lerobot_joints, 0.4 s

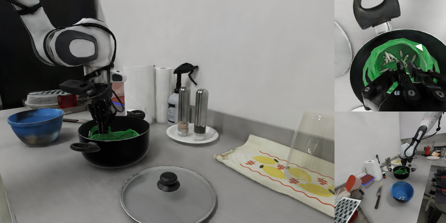R joints -3 26 4 -127 -7 154 0, 547 14 102, -1 -1 -100, -12 99 -1, 17. Camera 239 -596 368, 68 68 -29, 71 -70 2
{"j1.pos": -3.4, "j2.pos": 26.1, "j3.pos": 3.9, "j4.pos": -127.5, "j5.pos": -7.4, "j6.pos": 153.9, "j7.pos": 0.1, "grip.pos": 19}

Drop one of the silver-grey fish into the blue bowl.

{"j1.pos": -4.7, "j2.pos": 25.3, "j3.pos": 5.0, "j4.pos": -129.6, "j5.pos": -7.7, "j6.pos": 155.4, "j7.pos": -3.3, "grip.pos": 19}
